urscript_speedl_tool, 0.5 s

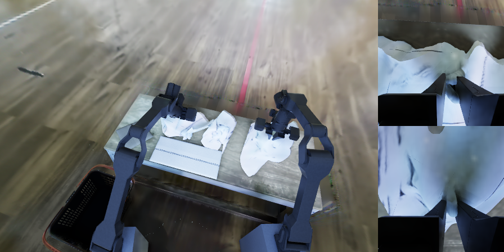R 406 752 532, -1 100 -2, 94 0 -33, 7. L -10 746 665, 36 79 49, 91 -19 -37, 9. Camera 822, 2 78 62, 100 -3 0

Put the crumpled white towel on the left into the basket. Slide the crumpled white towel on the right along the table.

speedl(in_tool([-0.139, 0.008, -0.019, 0.00, -0.01, 0.25]), a=5) # right
rq_move(255) # right
speedl(in_tool([0.082, 0.022, -0.188, 0.25, 0.24, 0.18]), a=5) # left
rq_move(255) # left
